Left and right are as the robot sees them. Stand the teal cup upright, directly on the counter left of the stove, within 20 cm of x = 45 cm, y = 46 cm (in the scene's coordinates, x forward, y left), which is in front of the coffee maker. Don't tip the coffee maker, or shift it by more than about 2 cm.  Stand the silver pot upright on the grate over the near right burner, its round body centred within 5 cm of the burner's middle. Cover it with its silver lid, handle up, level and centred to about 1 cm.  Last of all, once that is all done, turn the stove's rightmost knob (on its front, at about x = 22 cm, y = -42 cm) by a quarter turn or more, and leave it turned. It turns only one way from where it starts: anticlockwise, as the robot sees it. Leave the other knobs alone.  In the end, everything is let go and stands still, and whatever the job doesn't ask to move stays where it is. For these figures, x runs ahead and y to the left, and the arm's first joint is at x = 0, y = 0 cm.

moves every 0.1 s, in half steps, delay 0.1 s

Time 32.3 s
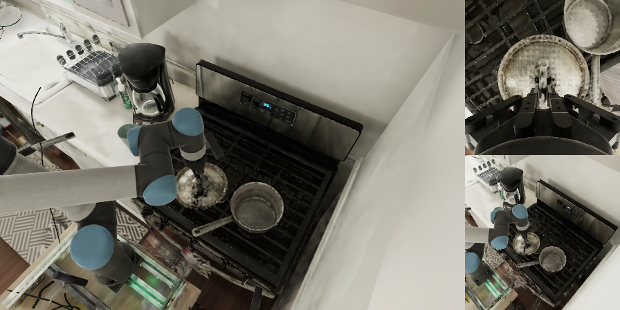C555 R471707367500600500546500411012

R502506500
R500508500
R500508500
R498506500
R498504500
hold
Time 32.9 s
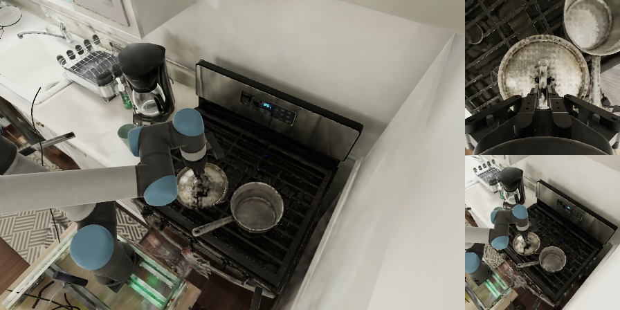C555 R471708367500600500546500411012

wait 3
R518500494
R537500490
R572498479
R604496471
R643496461
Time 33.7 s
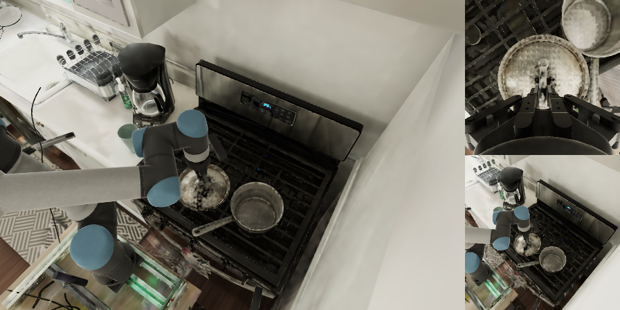C555 R474709366499600500546500411012

R674496453
R693496447
R704496444
R694496445
R681498449
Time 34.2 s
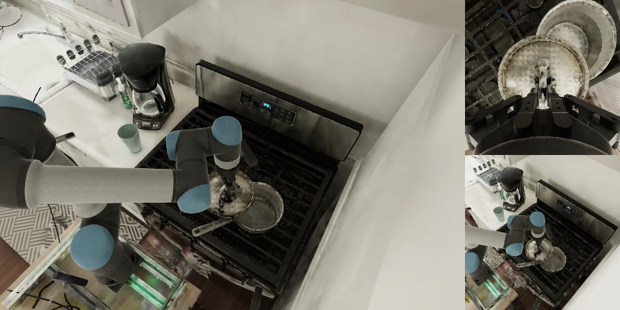C555 R498709360499600500546500411012

R648510458
R618522466
R583538477
R555548483
R535548489
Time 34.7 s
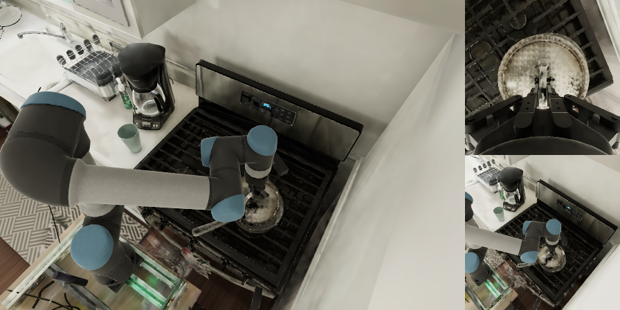C555 R518711354499600500546501411012

R520542492
R511536494
R507532497
R505524497
R505516497
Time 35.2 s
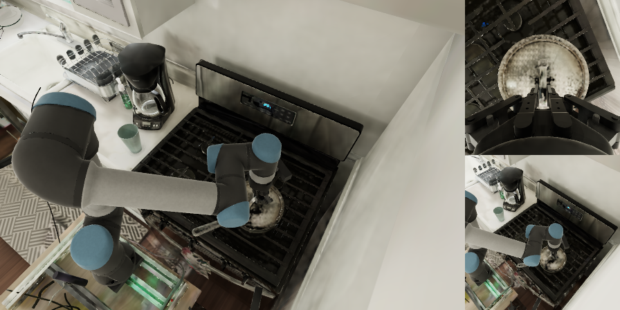C555 R521718353500600500546500411012

R503510497500500500526
R503506497500500500526
R503502497500500500526
R503502497500500500526
R502502498500500500523
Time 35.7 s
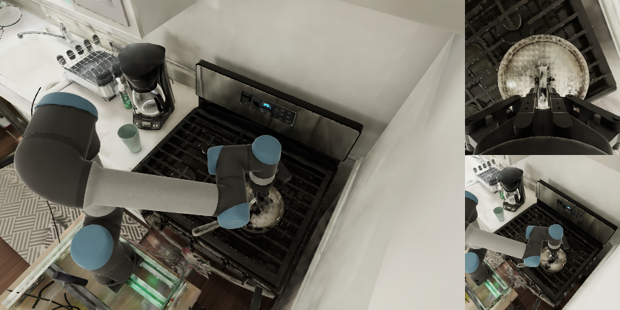C555 R522719353500600500546500411022

R502500498500500500508
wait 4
R500476500500502500500
R500454500502504498500
R493438486509510496500
R485428472516516493500
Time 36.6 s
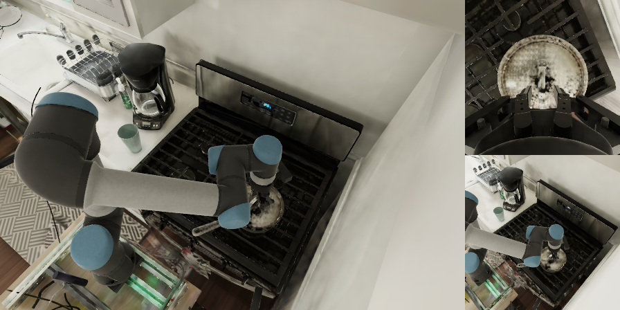C555 R522718353500600501546501411038

R468436438529530488521
R453448406542542484521
R430466366551552480521
R414480336558560478521
R404492316563564475513
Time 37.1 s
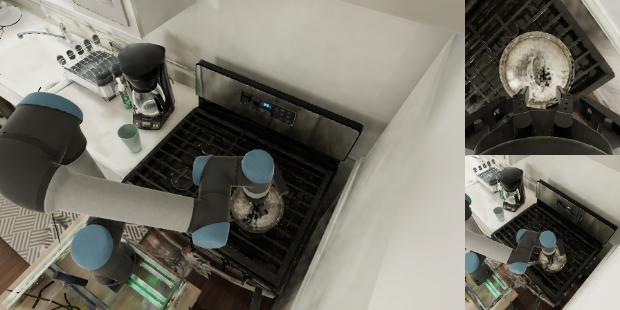C555 R517709342507598516531513406053

R399498304565566473500
R402520301567570472500
R406538300570572470500
R423578316574574471500
R438612329578574472500
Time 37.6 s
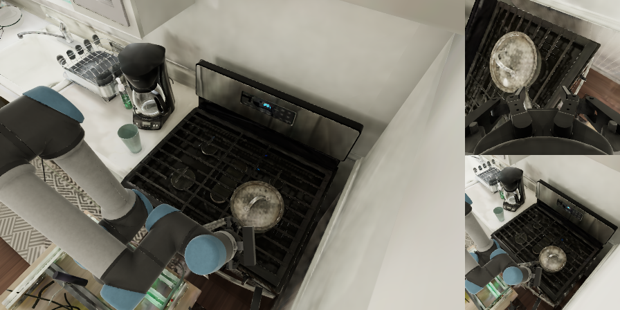C555 R503711312529586542502544410059

R462650361582556481500
R481678390585536487500
R500700422583520493500
R515716448581508495500
R528724473574502497500
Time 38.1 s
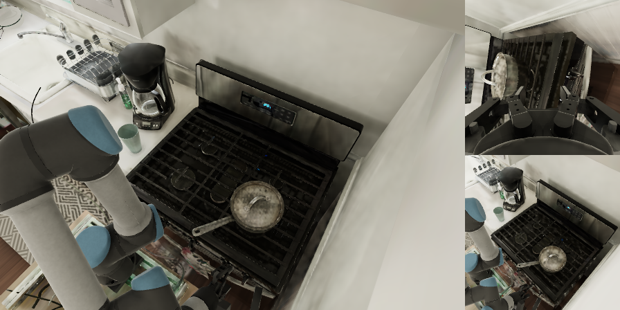C555 R498733292549560563487577437059

R539730490570498499500
R543716501560498498500
R543704507553496499500
R537668510543498499500
R528634510533498499500
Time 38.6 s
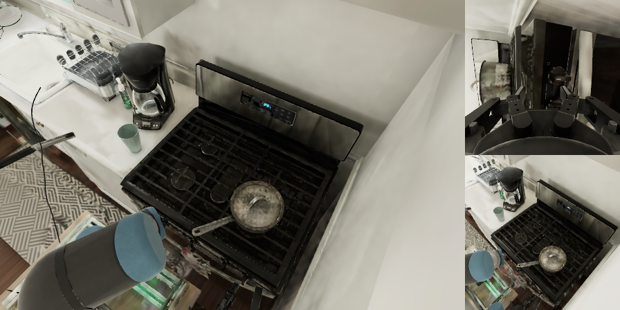C555 R503765289549534580487594468059

R518590510522498501500
R512556509512498501500
R507530506506498499500
R505514505
R503506503
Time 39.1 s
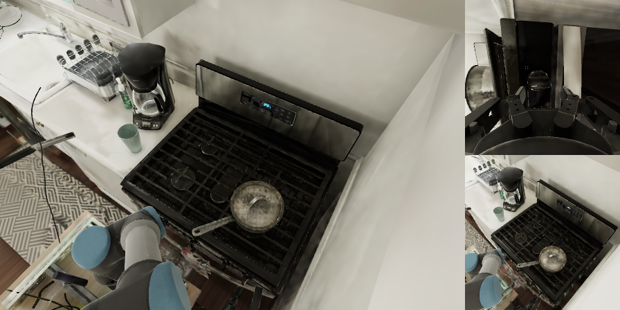C555 R506779290548525584488597478059

hold
hold
hold
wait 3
R502498509511504494500
R506498518523506489500
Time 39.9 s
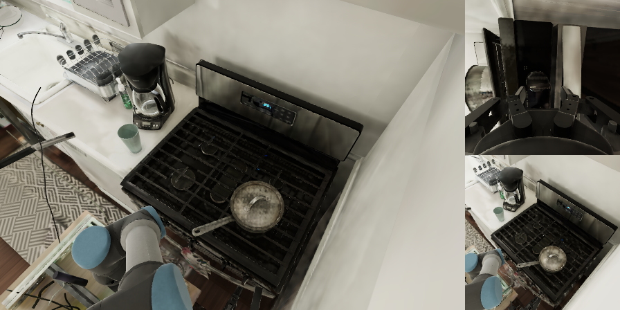C555 R506780290548524584488597479059

R512498529528508484500
R517498534530510482500
R522500540523508487500
R526502540516506491500
R520502533509504496500
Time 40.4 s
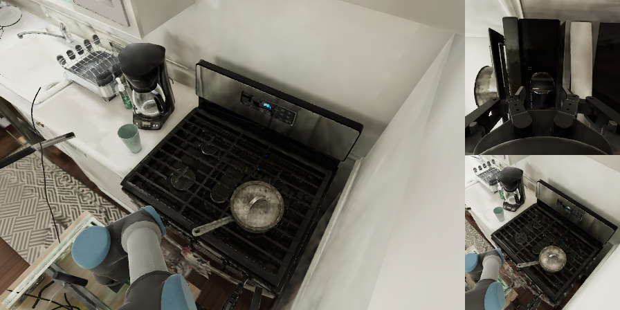C555 R508779295552510585495600492059

R513502523
R507502514
R505502507
R501502504500500500493
R501500504500500500493
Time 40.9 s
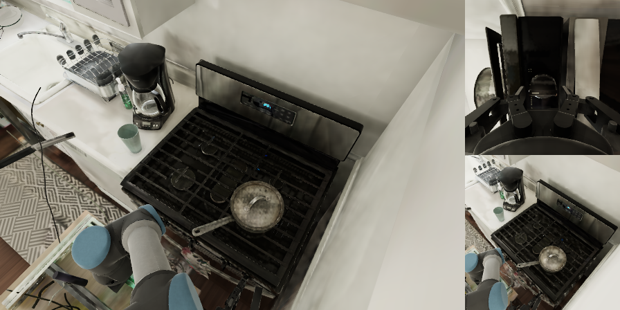C555 R511779298553507584496600495059

R500500502500500500490
R500500502500500500490
R500500502500500500491
R500500500500500500495
R500500500500500500494
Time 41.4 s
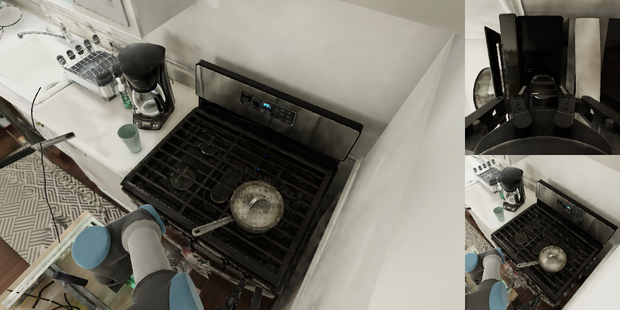C555 R511780298553507584496600495050

hold
R500500500500500500495
R502500502
R500500500492498488500
R495498497485498476500
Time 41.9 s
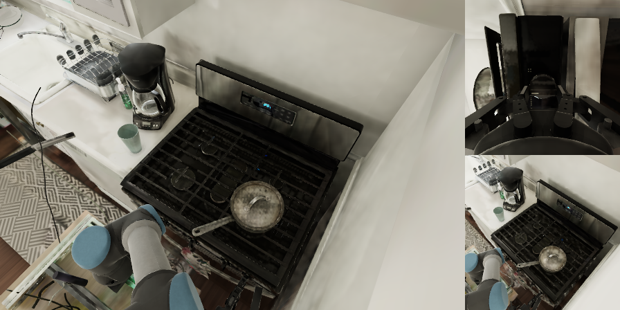C555 R511780298553507584497600494046

R495498497469496453500
R495498497457494432500
R495498497445492413500
R495498497436490398500
R495498497430490389500
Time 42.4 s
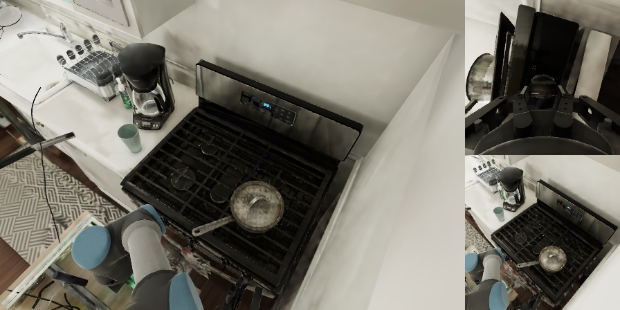C555 R511780298554506584523595478046

R495498497427490384500
R495498497426490380500
R495498497424490379500
R495498497424490379500
R495498497424490379500
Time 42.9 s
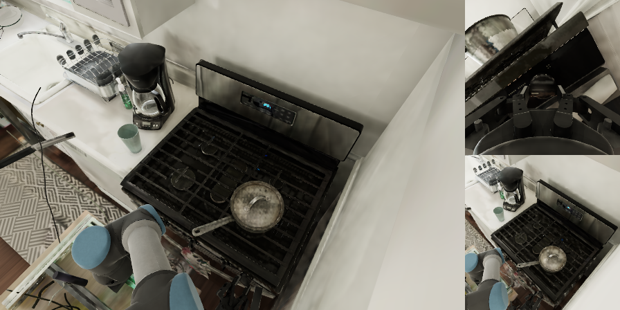C555 R511780298553506584571552451046

R495498497427490384500
R495498497431490391500
R495498497444492410500
R495496497454494427500
R494496499470496451500
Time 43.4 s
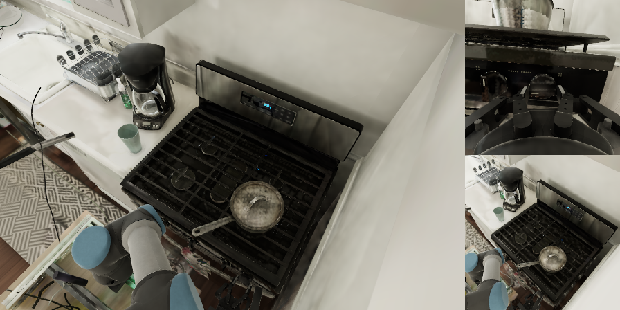C555 R511780298553506584584486448046

R494496499482496470500
R495496497489498483516
R495496497495498493516
R495496497498498498516
R495496497500498500516
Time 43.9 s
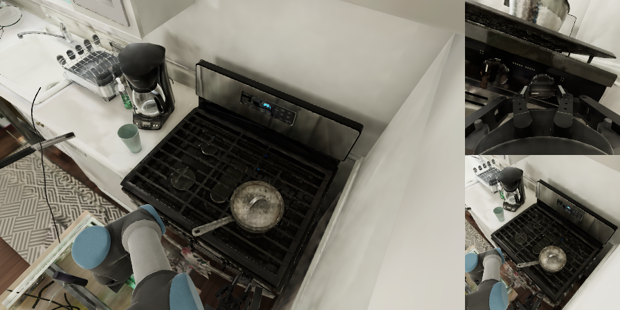C555 R511780298553506584581466451048

R495496497500500500511
R497498497
R499498496
R499498496
R499498496
R501498496
hold
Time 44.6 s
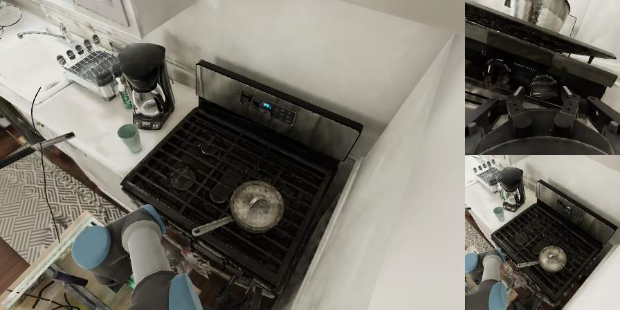C555 R510779298553506584581467452062

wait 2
R494492491491498506500
R488484481481498512500
R479470463464500523500
R470460449453500531500
R471458447450500532500
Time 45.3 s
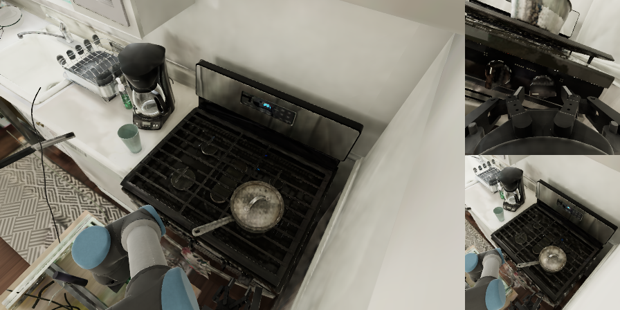C555 R509777296552515584583466455062

R472462449454502531500
R479472463467502522500
R487482477479502514500
R492490488488502508500
R497496495495500505500
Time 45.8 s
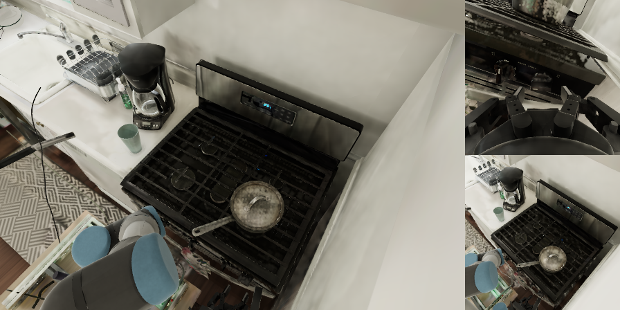C555 R505772289549538578587469461062

hold
hold
hold
hold
hold
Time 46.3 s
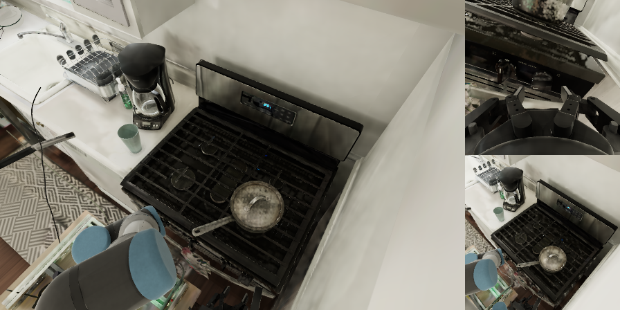C555 R505772289548540578587470462062

hold
hold
hold
hold
hold
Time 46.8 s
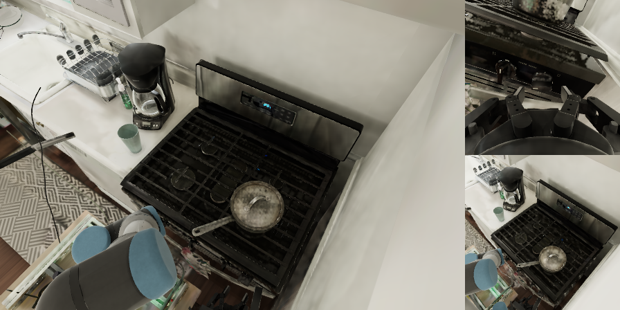C555 R505772289548540578587470462062

hold
hold
hold
hold
hold
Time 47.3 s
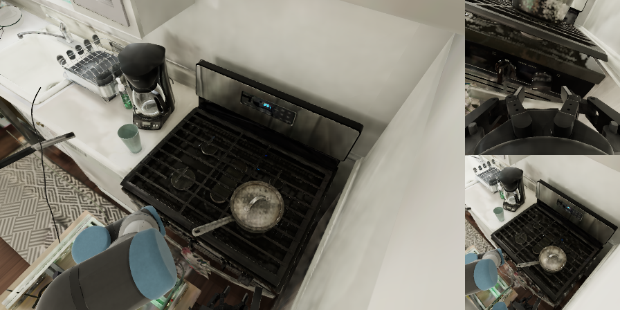C555 R505772289548540578587469462062

done
